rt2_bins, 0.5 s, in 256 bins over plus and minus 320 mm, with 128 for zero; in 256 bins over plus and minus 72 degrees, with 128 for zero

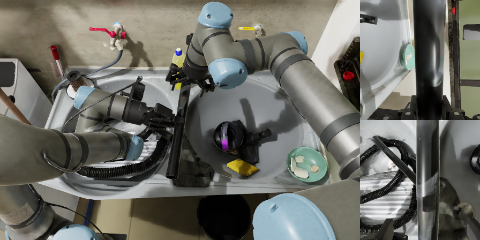R 465 30 303, 9 24 -97, -7 -97 -25, 87. L 379 54 250, -7 -95 -29, -9 -28 95, 31. Camera -109 -12 996, 55 7 -83, 6 -100 -5

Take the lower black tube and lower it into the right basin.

0 129 130 119 128 128 128 85 128 128 128 128 128 128 255
